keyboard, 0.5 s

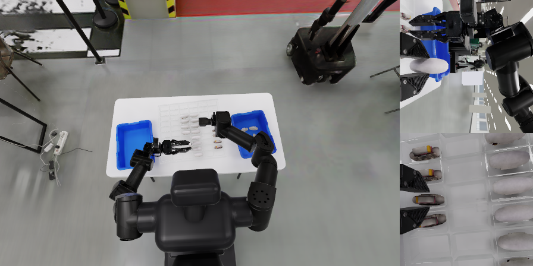R 115 1277 502, 0 100 0, 0 0 100, 22. L -66 1162 375, 100 -1 6, 6 0 -100, 22. Camera 1328, 0 93 37, 100 0 0

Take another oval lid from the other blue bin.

R> f13 x4 L> x22
